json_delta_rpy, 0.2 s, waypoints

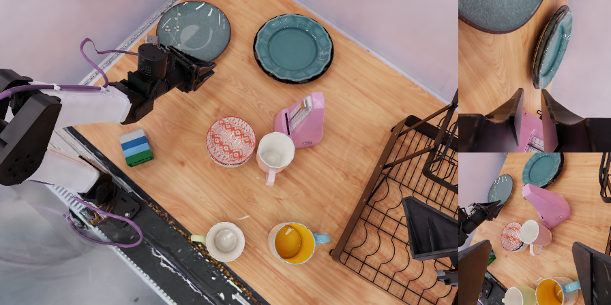R 323 -187 358, 73 62 -30, 38 -72 -58, 86. L 403 303 84, 88 3 -48, 48 2 88, 19. Camera 132 2 763, 19 17 -97, 65 -76 0

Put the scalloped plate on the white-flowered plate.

{"right": {"position": {"x": -0.1, "y": 0.1, "z": 0.2}, "rotation": {"roll": 0.0, "pitch": -0.1, "yaw": 0.0}}, "left": {"position": {"x": 19.3, "y": -28.4, "z": -1.3}, "rotation": {"roll": -0.5, "pitch": 2.0, "yaw": -3.4}}}
